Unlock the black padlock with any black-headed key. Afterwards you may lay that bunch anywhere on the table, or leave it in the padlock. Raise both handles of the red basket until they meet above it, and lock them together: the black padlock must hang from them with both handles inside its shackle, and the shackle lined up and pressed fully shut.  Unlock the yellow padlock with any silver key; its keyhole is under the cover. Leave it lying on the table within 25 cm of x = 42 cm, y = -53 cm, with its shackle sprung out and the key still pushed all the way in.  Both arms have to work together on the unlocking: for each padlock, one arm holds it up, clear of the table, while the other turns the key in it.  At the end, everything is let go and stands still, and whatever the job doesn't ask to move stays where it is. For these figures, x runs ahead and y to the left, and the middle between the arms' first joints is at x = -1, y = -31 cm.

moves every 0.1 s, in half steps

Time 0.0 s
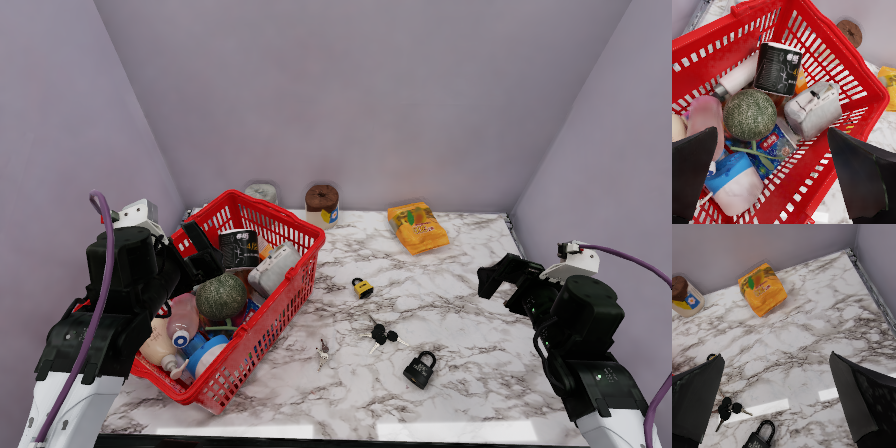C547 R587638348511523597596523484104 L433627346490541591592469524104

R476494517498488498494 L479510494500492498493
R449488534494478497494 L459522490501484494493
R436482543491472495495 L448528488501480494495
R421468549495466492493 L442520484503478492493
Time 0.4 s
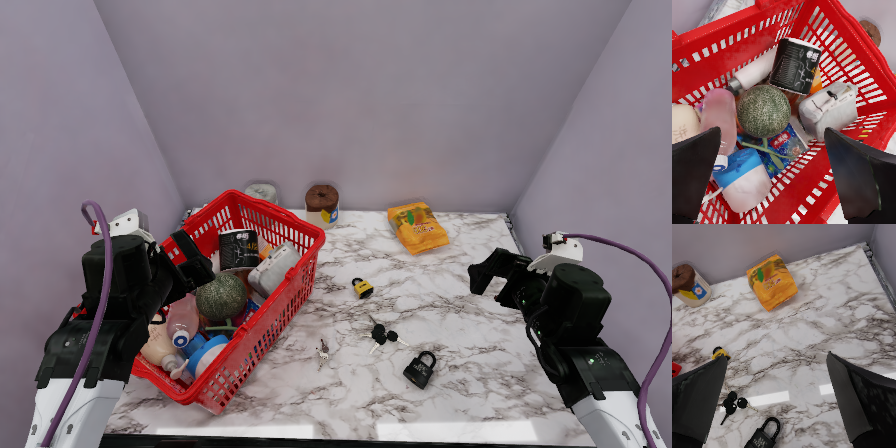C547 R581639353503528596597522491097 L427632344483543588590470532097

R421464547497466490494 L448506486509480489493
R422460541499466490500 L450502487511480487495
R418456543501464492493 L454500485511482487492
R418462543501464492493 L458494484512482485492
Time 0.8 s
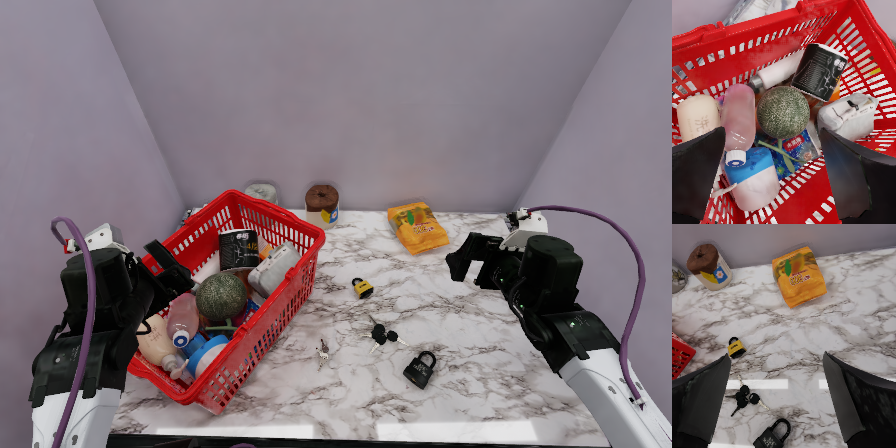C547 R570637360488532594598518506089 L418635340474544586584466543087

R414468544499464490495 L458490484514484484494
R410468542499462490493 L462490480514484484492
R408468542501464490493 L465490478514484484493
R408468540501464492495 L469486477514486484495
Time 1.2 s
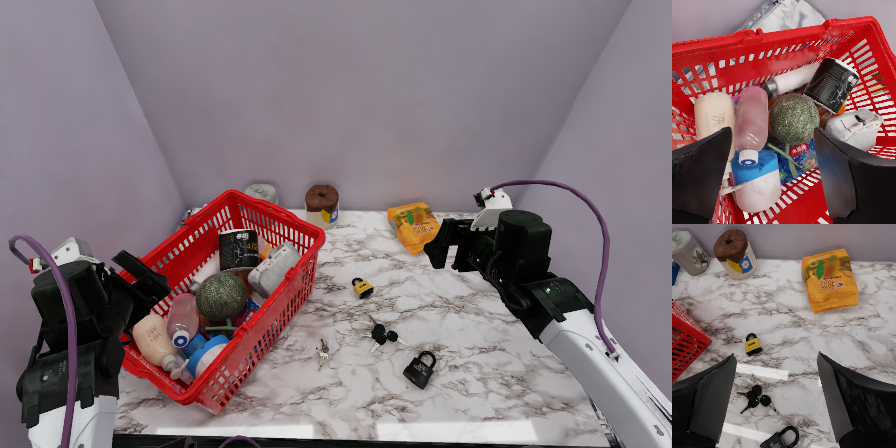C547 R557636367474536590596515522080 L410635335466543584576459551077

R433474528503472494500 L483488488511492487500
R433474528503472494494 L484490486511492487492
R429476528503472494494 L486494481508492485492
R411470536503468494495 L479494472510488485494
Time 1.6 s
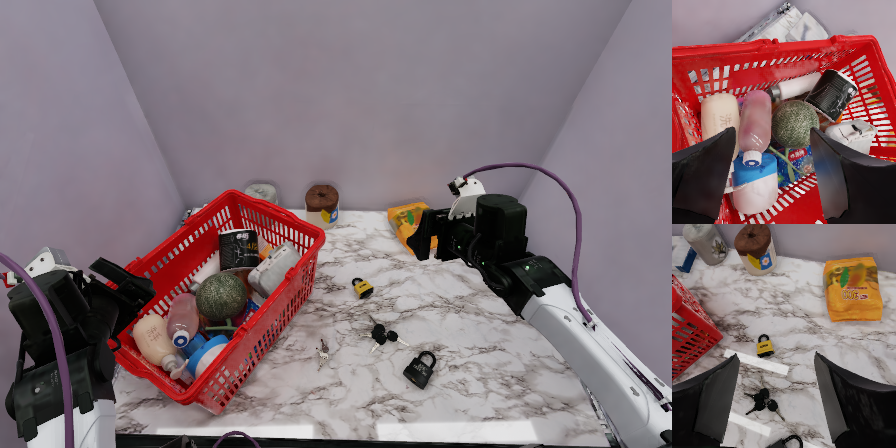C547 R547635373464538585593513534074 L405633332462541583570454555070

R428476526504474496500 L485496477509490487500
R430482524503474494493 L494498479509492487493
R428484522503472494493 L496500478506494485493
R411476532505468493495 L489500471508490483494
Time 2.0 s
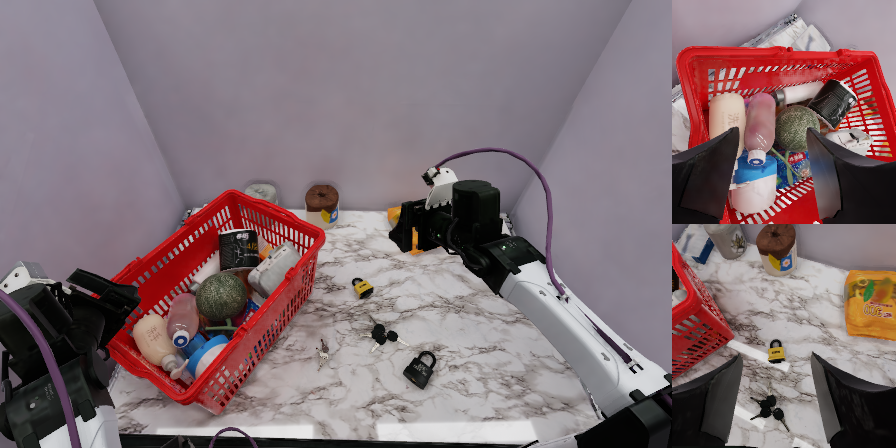C547 R536634377455540580589511544067 L402633327458540582563449558063

R426480524506472495500 L491500477506492485500
R428488520504472496493 L500500478508494485492
R428488518504472496493 L502500478508496485493
R410482526508468497495 L499502472510492485495
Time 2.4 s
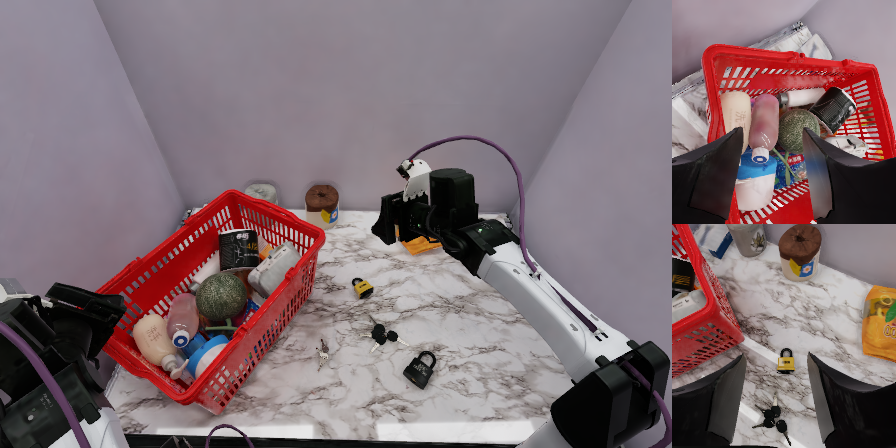C547 R526635382447541574583509555060 L399632322454539580557444560055

R426484518508474497500 L498502480509494487500
R423492514506472497494 L504508483509496487492
R423492516506472497494 L506510483508496485492
R408484524508468499495 L501512476510492485494
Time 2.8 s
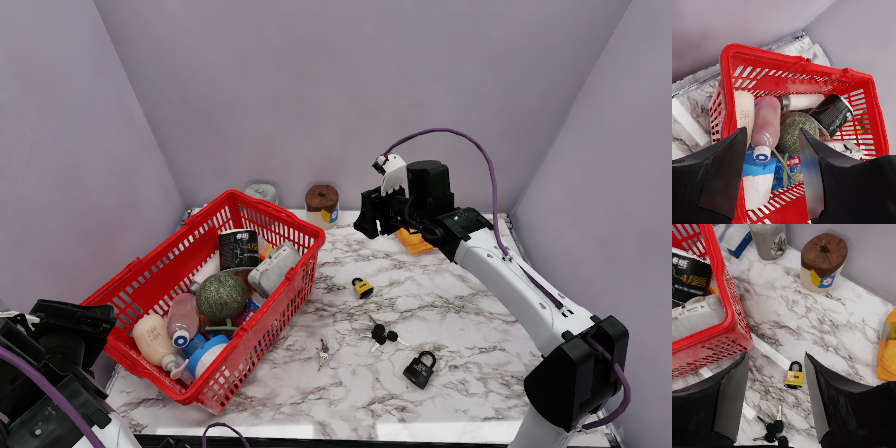C547 R515635386439541568576508564055 L398632318450537578551440561048

R425488516508474499500 L500510482508494485500
R422498509506472497493 L504514483509496487492
R422502509508472497493 L506518485511496487492
R413492516510470499495 L504522481511494487494
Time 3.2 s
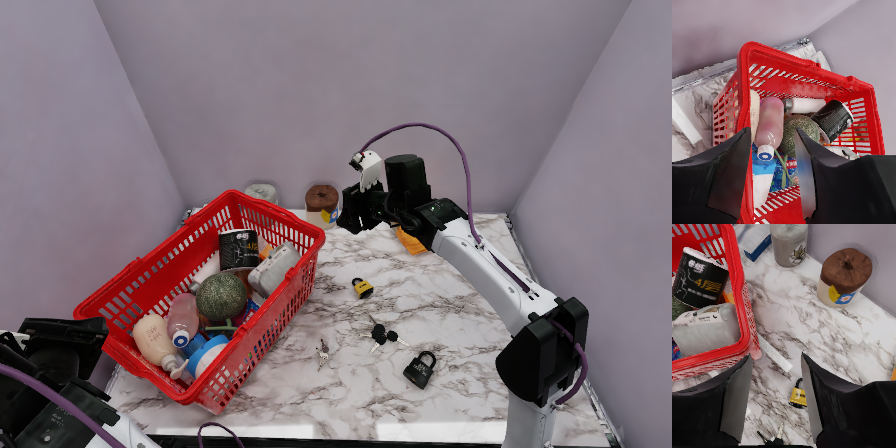C547 R504637390432541561569506572048 L397635314446537576544436563040

R425494510510474501500 L504518485509494489500
R434500501508474499493 L505518491509498491492
R445500496506478499493 L506520495507500493492
R448490500508480501494 L505522493507498493494
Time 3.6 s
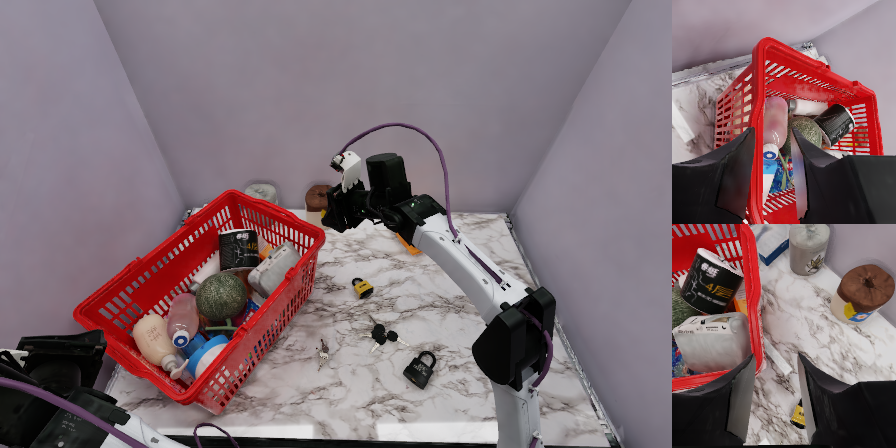C547 R495639392427541555562504579041 L396638311444537574539433563033

R452490499508480503500 L501516494508498495500
R457494495506482501500 L502510496508500495500
R463494496506484501500 L502508498506500497500
R467492496506486501500 L502506500506502497500
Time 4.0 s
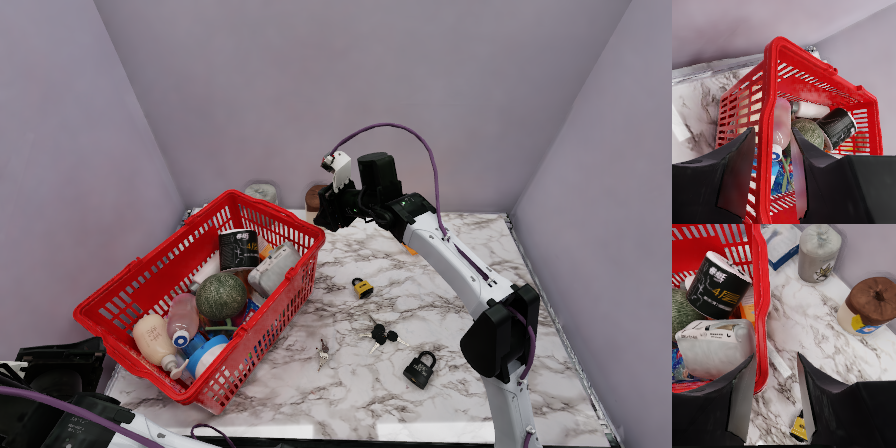C547 R491640393424540551557503582040 L396641309443538573535431563032

R467490496506486501500 L504506502506502499500
R467490494506488501500 L502506500
R467490496506488501500 L500506500506500499500
R473492493506490501500
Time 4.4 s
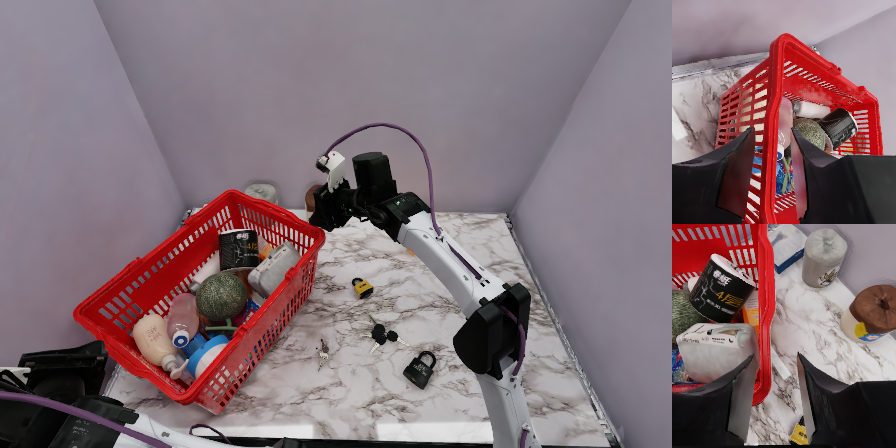C547 R488641393422539549555502584040 L396643308442538572533430563032

R479490492504490502500 L500496504
R485488492504492502500 L500494504
R487488493504492502500 L500492504
R487488493504494502500 L500494504
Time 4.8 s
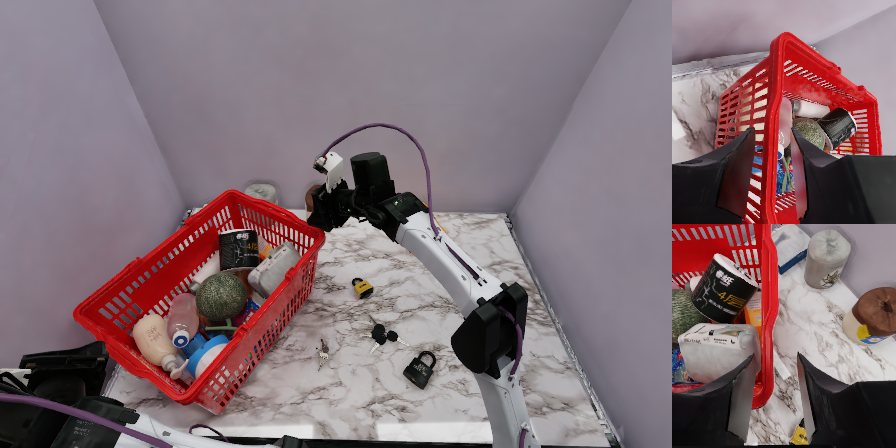C547 R487641393422539548553502585040 L396643308443537573533429562032

R489488495504494502500 L498494504
R489488495504496502500 L498496502
R491492495
R496496496
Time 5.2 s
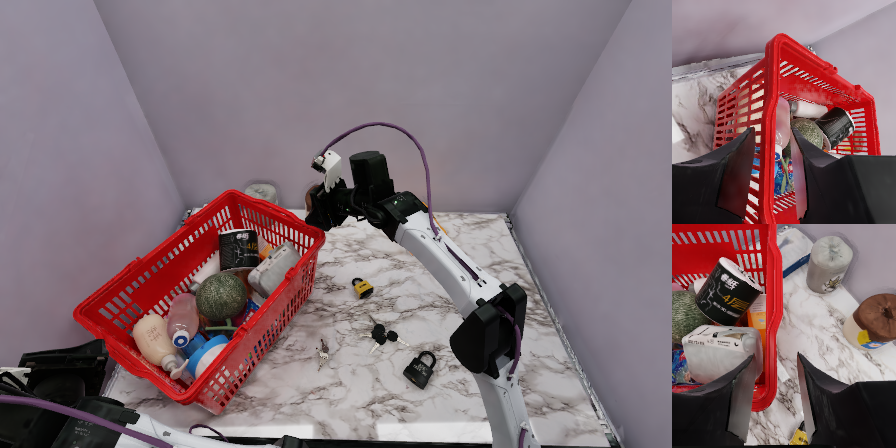C547 R485640392420538547552501586040 L396642309443535574535429561032

hold
hold
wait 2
R502510500498500496495 L501510506
R502518496495502492495 L503516512
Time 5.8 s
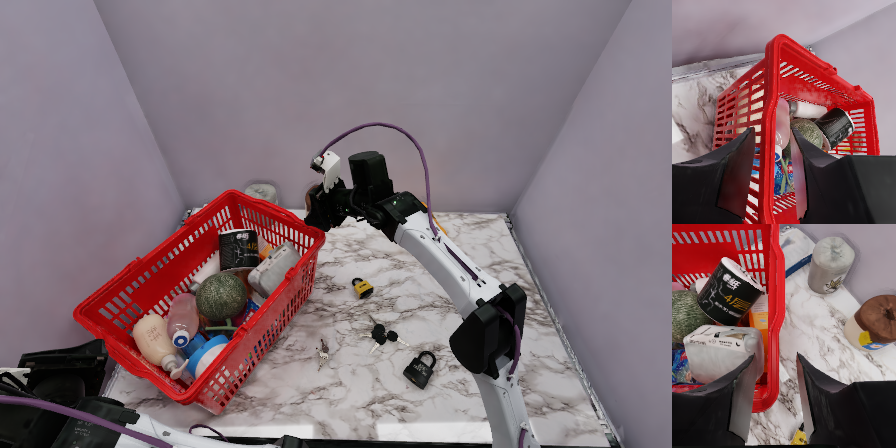C547 R485640392420538547551501586037 L396643309443535574534428561032

R499528492493502489492 L504524516
R499536490490502485495 L504522516
R499540490490504483492 L495518513498494502500
R501538492490504485495 L491514509498490502500
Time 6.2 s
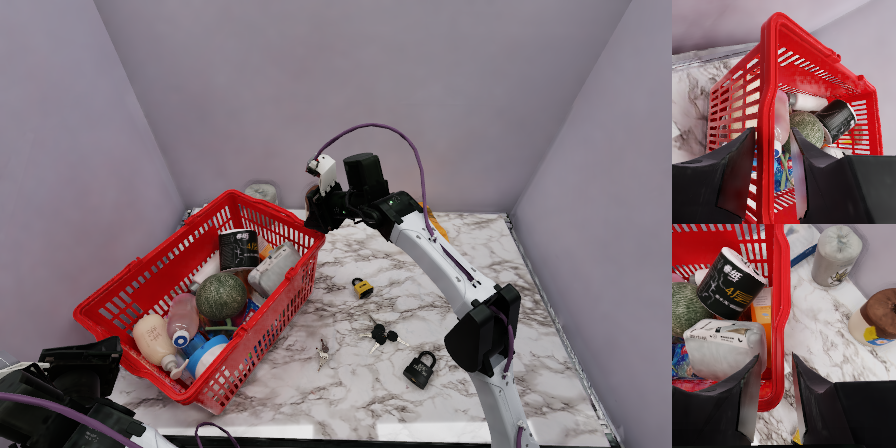C547 R484643391422543545550501586028 L399647313447537576536428559032

R505536493492504485500 L489512505498490504500
R508526497495504489500 L489510505498490504500
R508516499497504492500 L490508505498490504500
R506510499497504494500 L490508505498490504500
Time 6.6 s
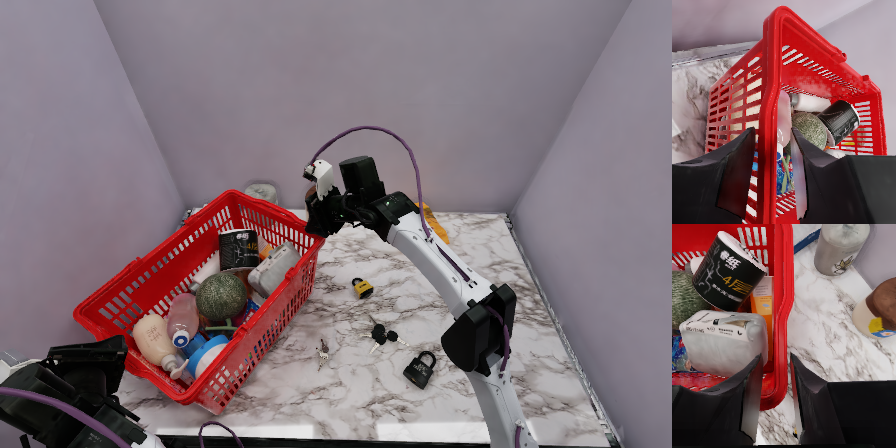C547 R484646390423547544551501586027 L399650315447537576535428560032

R504508502500504496500 L490506503498492504500
R504506502500504496500 L488502499499490506500
R504506502 L485498496499490506500
R504506500 L490496497499492506500
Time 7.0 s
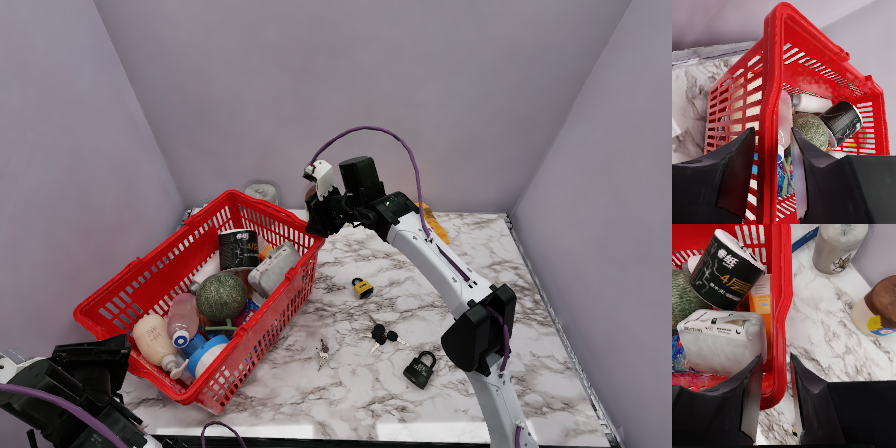C547 R485646390424548545551501586027 L399651315446537575535428560032

R502504500 L491494495500494504500
R502504500 L492496497500494504500
R502504498 L494496497
L496496498
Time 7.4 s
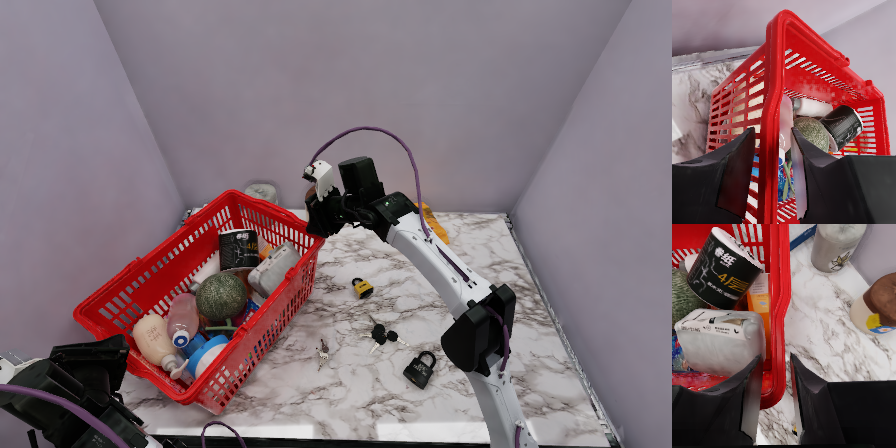C547 R485646390425548546552500585027 L398650315443536574534429561032

hold
hold
hold
hold
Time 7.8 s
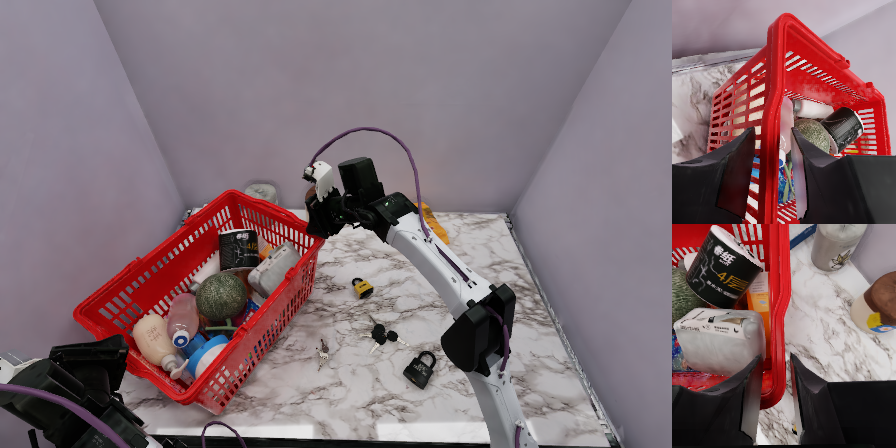C547 R485647390425549545552501585027 L398650315443536573534429561032

hold
R500494500
R500492500
R500492500500500502495
R500492500500500502495
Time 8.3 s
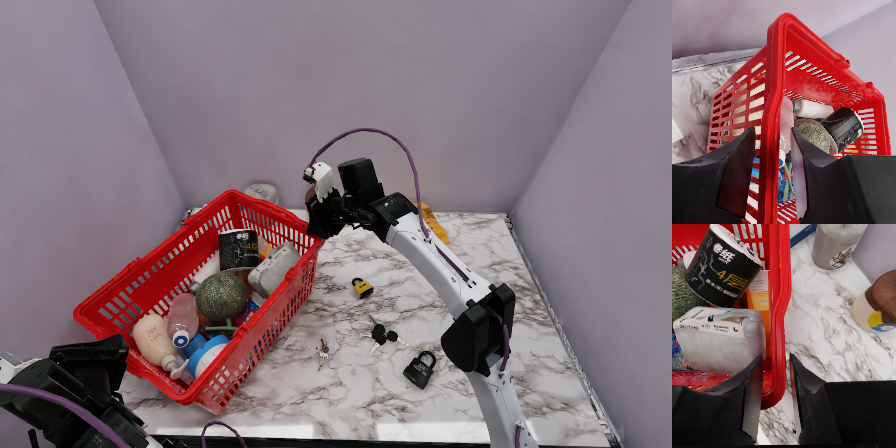C547 R485648390425549545552501585024 L398650315443536574534429561032

R500492500500500502495
R500492500500500502495
R500492500500500502495
R500494500500500502495
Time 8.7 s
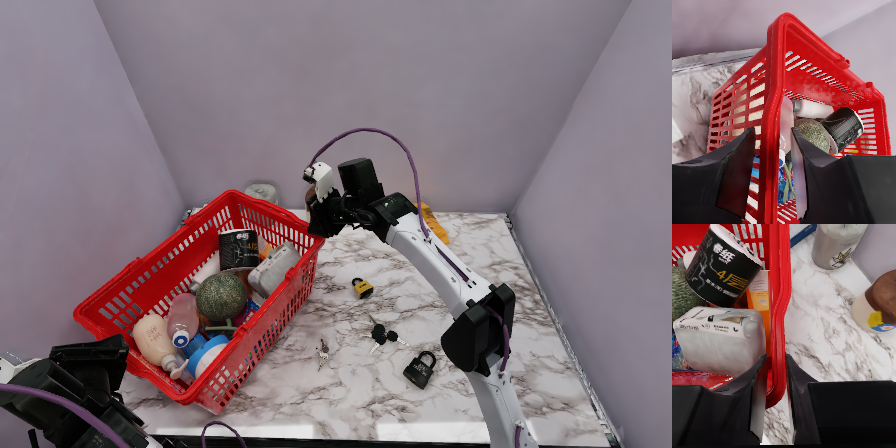C547 R485648390425549545552501585017 L398650315443536574534429561032

R500492500500500502495
R500492500500500500495
R500494500500500500495
R500494500502500500495
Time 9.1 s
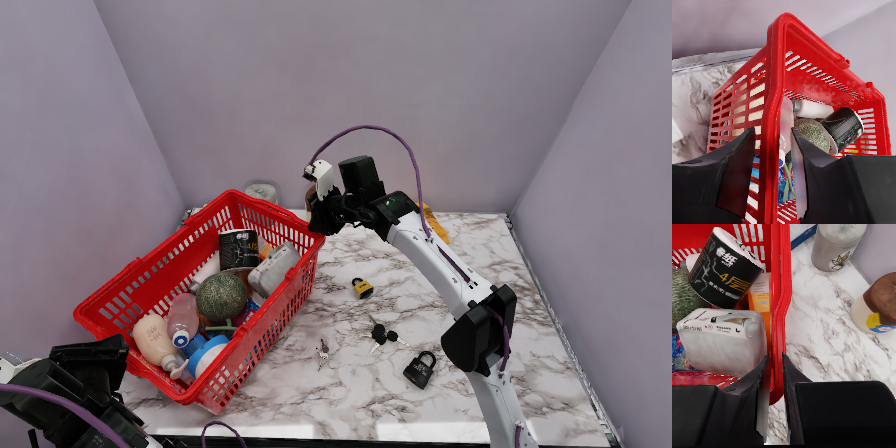C547 R485646390425548545552501585012 L398650315443536574534429561032

R498506502500500500495
R498510502500500500495
R498510502500500500495
R498510502500500500508
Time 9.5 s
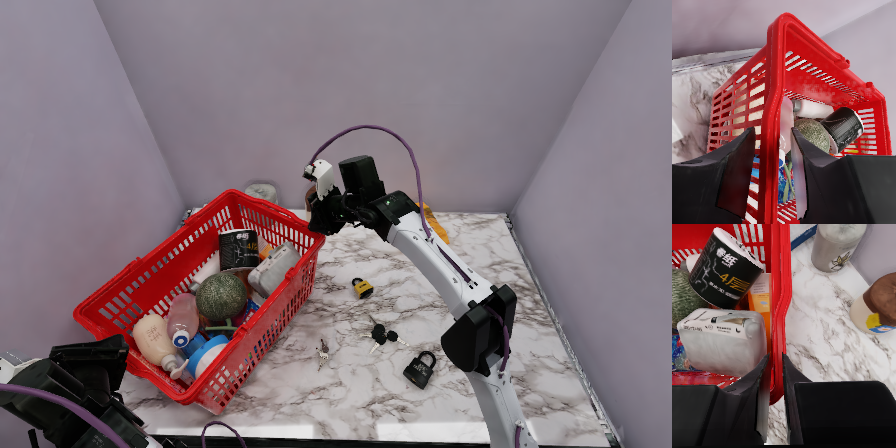C547 R485646390425549545552501585011 L398650315443536574534429561032

R498508502
R498506502
R498506502
R498506502
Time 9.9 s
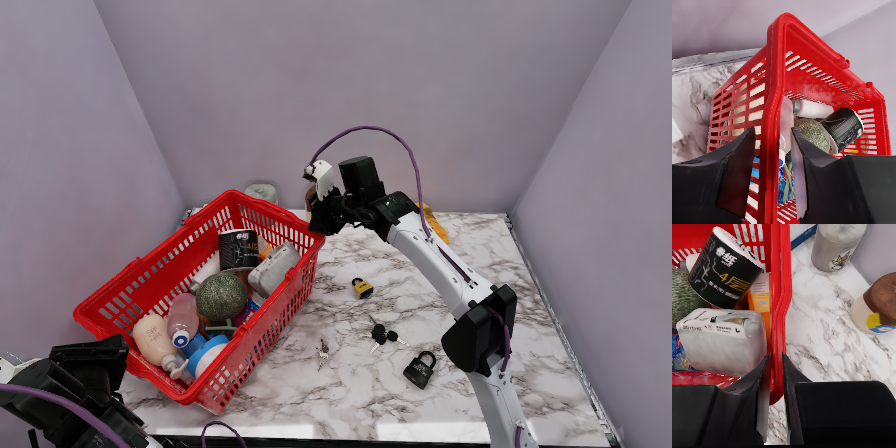C547 R485646390425548545552501585011 L398650315443536574534429561032

R498504502
R498506502
R498506502
R498504502
R498504502
R498506502
R498504502
R500504502
R498498500504500496500 L502490502
R498490500509500493500 L503478506498500500500
R498472498521500486500 L505464508
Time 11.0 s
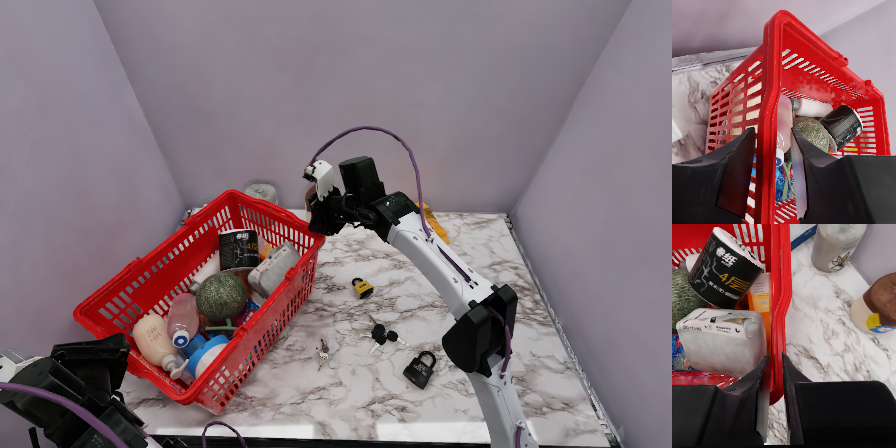C547 R485646390425548546552500585011 L398650316443537574535429562032

R496456496532500480500 L500454504
R493438491545500473500 L500448502498498502500
R493424489553500470500 L502438504503500506500
R490410481557500470500 L505430508505502510500
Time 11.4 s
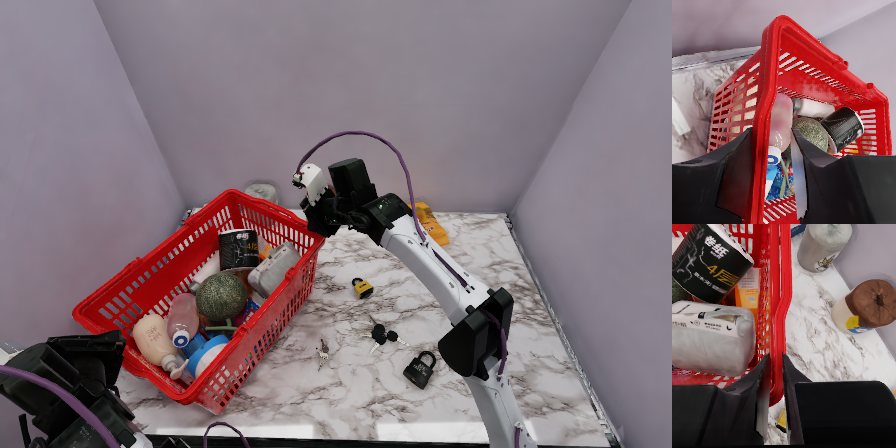C547 R484645389432551552550481584010 L398646315442540571533432565033

R487390475561498473500 L507434511505502508500
R493380471563500473500 L510442515504504504500
R507370473566504475500 L510454515
R519364472566506475500 L509462511500500498500
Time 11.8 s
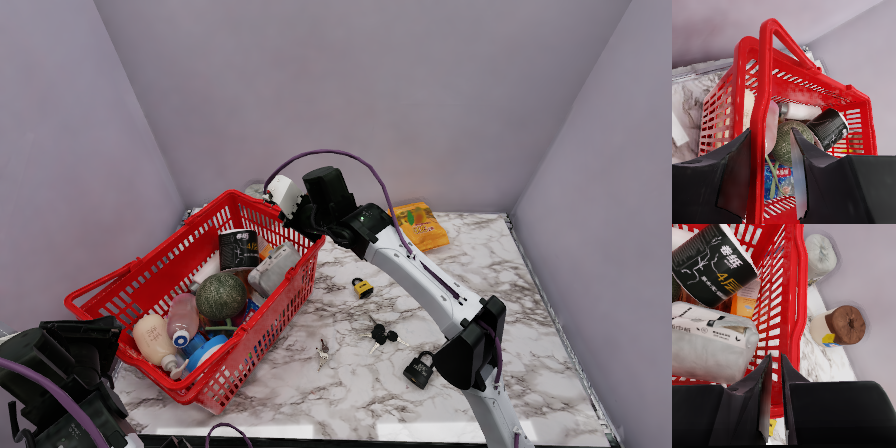C547 R477640384436547560540454579009 L399637318442536573537432563033

R521366470566506475500 L509466509
R514372464566506475500 L509466509496498498500
R510386463566506475500 L509468509496496496500
R508394459563508473500 L507470509496496496500
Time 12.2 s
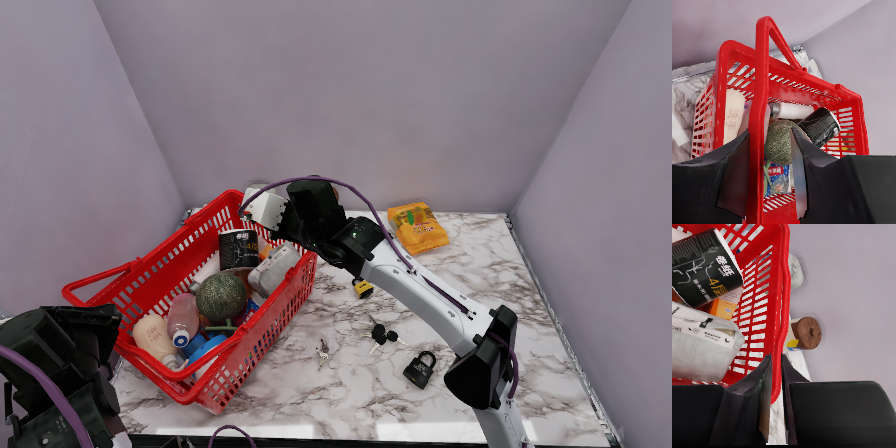C547 R473631378440539570530430565009 L401631320443536574539432563032

R508396459564508475500 L507472509496494496500
R508392459564510477500 L505474508496494496500
R509392457564508479500 L505474510496494498500
R511392455566510479500 L505474510496492498500
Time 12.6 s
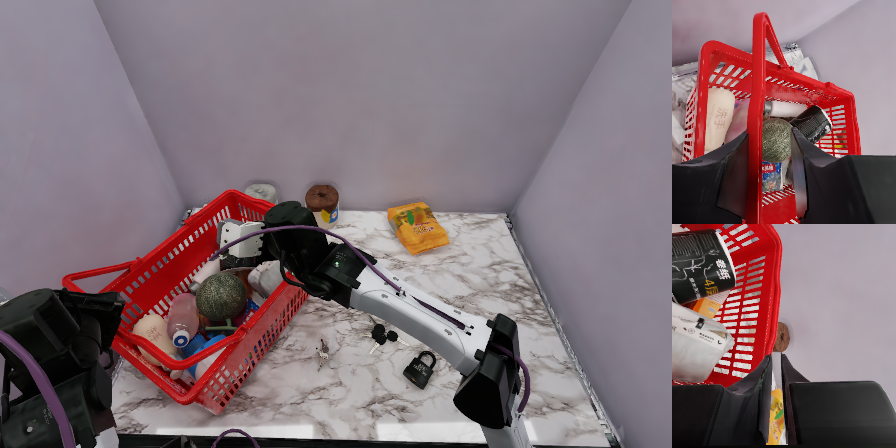C547 R468628371443529577516412545009 L403626323444537575540433563032

R509394453566508481500 L505476510494492499500
R511400453563510483500 L505476510494492499500
R512402458557510486500 L501482506494490499500
R518406466549510491500 L498486502496490500500
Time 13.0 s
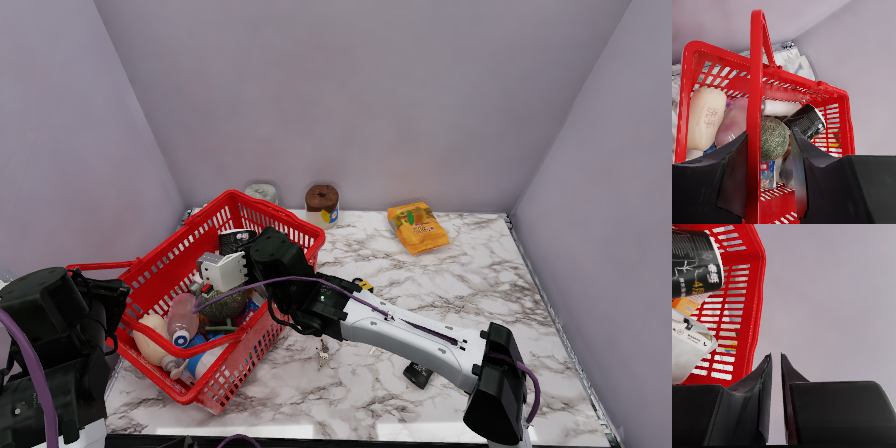C547 R463626363444517581502402522009 L405623327445538574540434563032

R526408479536510498500 L496492496496490500500
R530414483530510501500 L495494494496492500500
R530418485526510501500 L495492494496492500500
R528426479526508499500 L498490498498494500500
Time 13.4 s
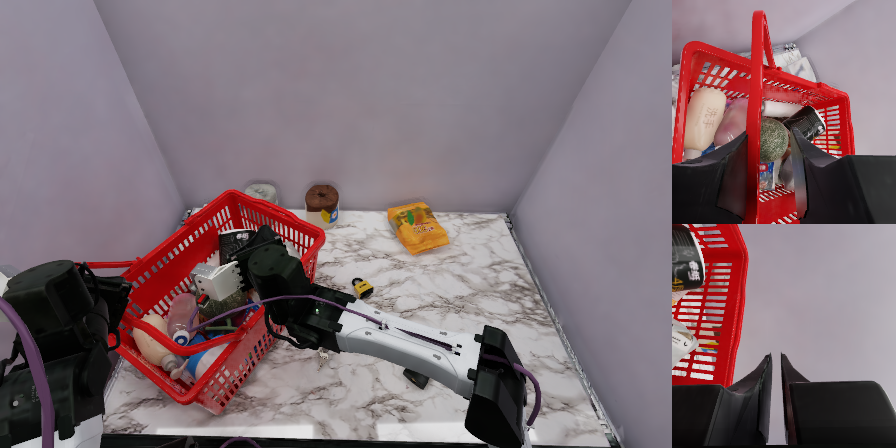C547 R462623362446509584498400509009 L405622327443538573539434565032

R523434475524506499500 L498488498
R521436474522506500500 L498490498
R521434476522506500500 L498490498
R524430481518506502500 L498490498
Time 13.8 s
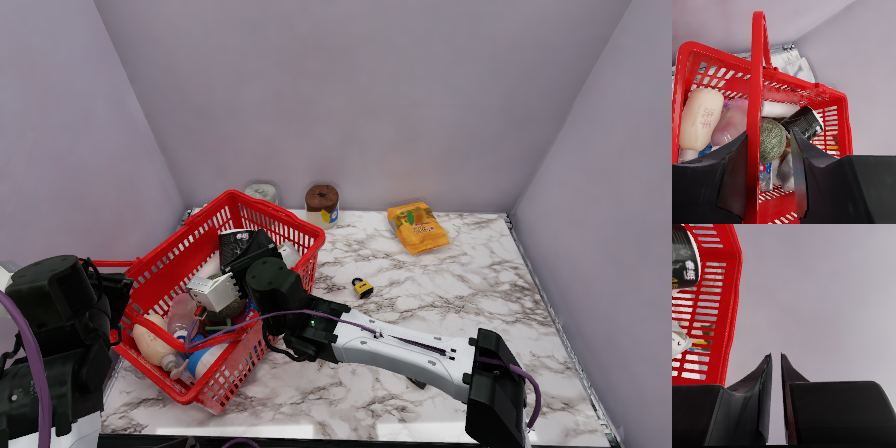C547 R461623359446505584493400501009 L406621328443538573539434565032

R527434487515506504500 L496492496
R529438491509506507500 L495494494
R532442495507506507500 L495496492
R531446493505506508500 L495496492
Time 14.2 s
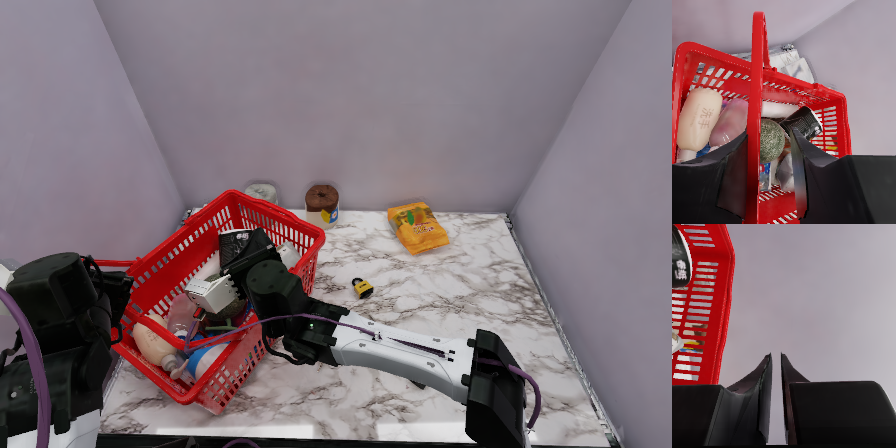C547 R461622358446502584493400498009 L406620329443538573539434565032

R529446493505506506500 L495496492
R527450493503504506500 L495496492
R519462494503504506500 L497500494
R510482497 L498502496
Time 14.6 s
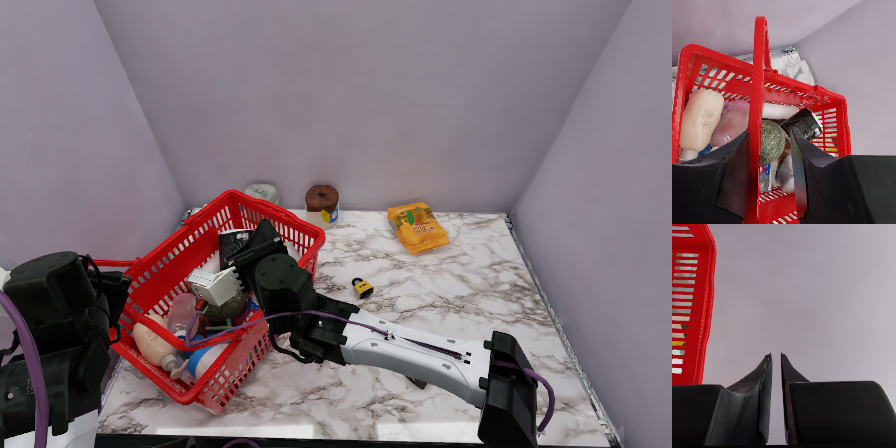C547 R465614357448497585497400495009 L405620328442538572538435565032

hold
R490514503
R490514503
R490514503
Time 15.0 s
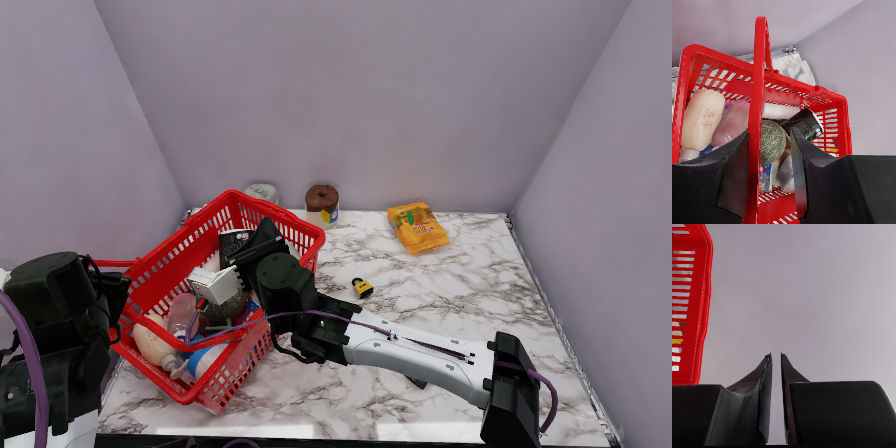C547 R466613357448498586497400495009 L405620328442538572538435566032

R490512503
R490510503
R490510503
R492512503
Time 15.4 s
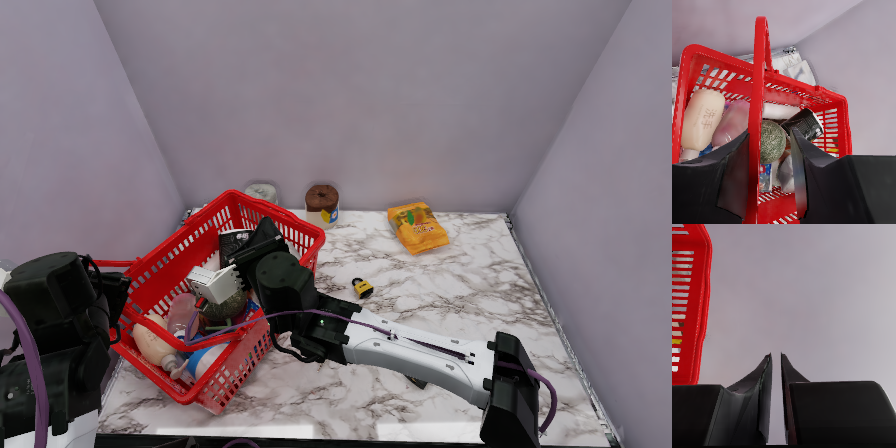C547 R465613357448497586497400495009 L405620328442538572538435566032

R492514501
R494512501
R496506500
hold
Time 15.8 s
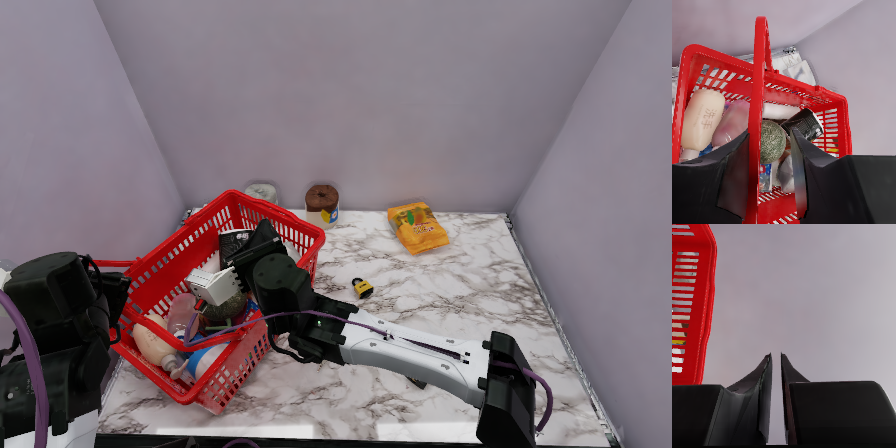C547 R464615357448498586496400496009 L405620328442538572538435566032

hold
hold
R510506515487500507506
R521510530471500515500
R531514545460500524514
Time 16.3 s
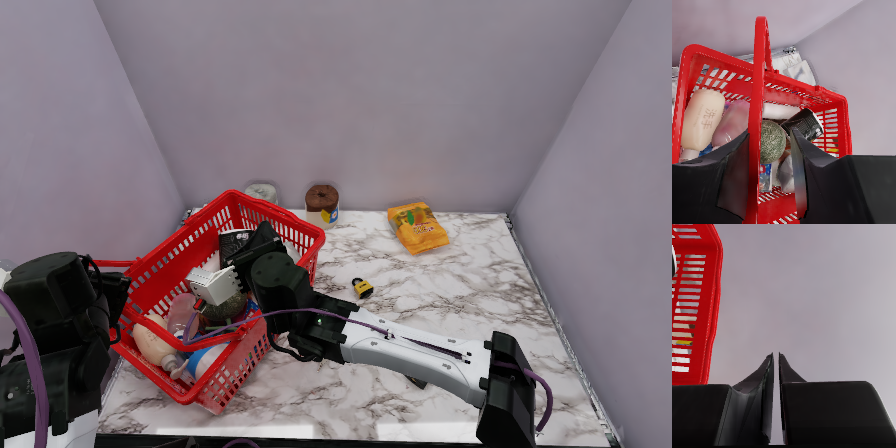C547 R464615358448502585498400501007 L405620328442538572538435566032

R538516554453500529500
R545524561449502532500
R543530560447500530493
R536532552445498532500
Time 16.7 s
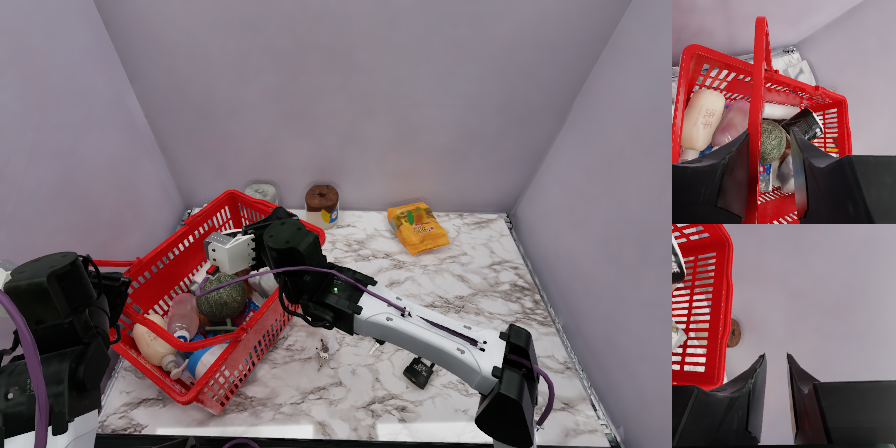C547 R471615367448512585513403521017 L405620328442538572538435566032

R532536549443498530500
R530544549443498530509
R531550547441498529509
R531554543441498529510
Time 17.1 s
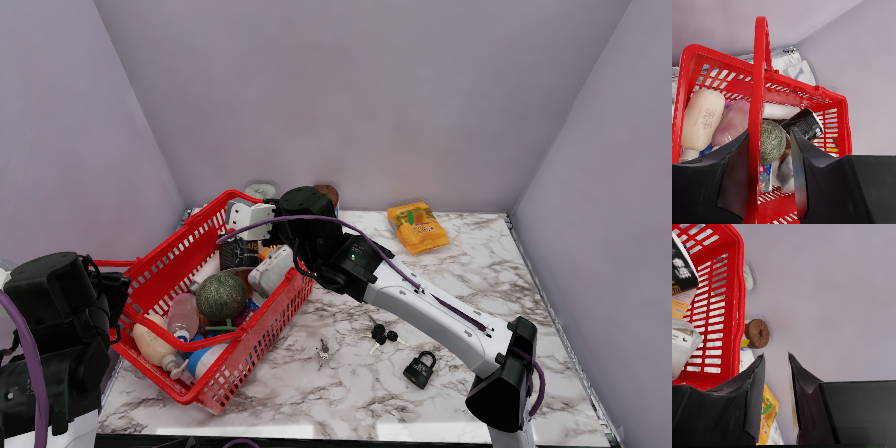C547 R475617375446523581527414543023 L405620328442538572538435566032

R531552541441498529500
R526554533441498531500
R521558528441498531500
R517562522441498531500
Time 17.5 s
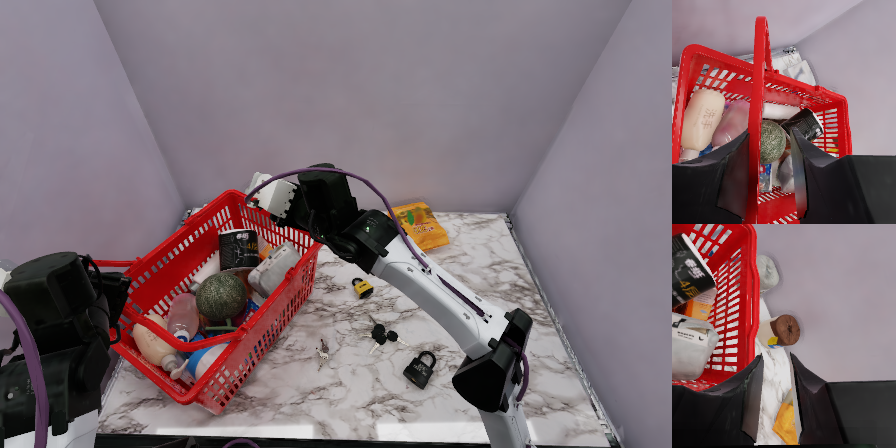C547 R479622381442534574538431561026 L405620328442538572538435566032

R514564519441496531500
R512564517443498530500
R514560517443498530500
R514556517443498532500
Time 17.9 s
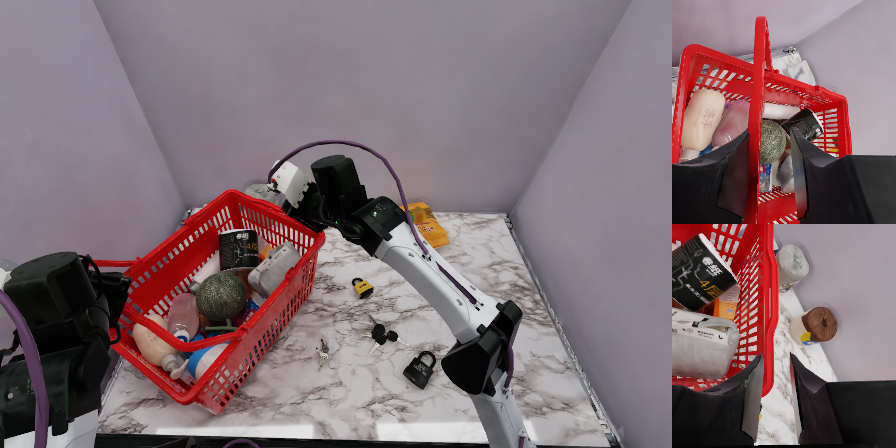C547 R481631385437543565546453576026 L405620328442538572538435566032

R514552515443498534500
R514552515443498532500
R514550515443498532500
R509546511451498530500
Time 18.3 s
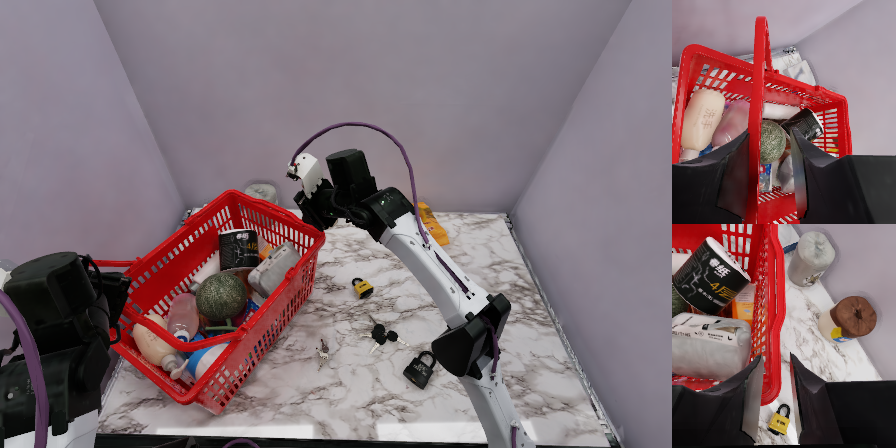C547 R483638390430547555551479583026 L405620328442538572538435566032

R508546503456498525500
R508540497464498520500
R504532496475498515500
R502524498485498510500
